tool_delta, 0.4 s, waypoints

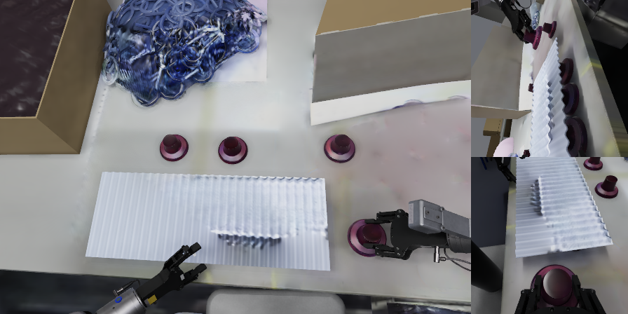R 199 743 153, -77 62 16, 21 0 98, 41. L -161 789 116, 76 26 59, -2 93 -38, 69. Camera 860, -9 91 41, 100 10 0

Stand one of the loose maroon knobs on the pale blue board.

R567477584501500499459 L500475434503488478501
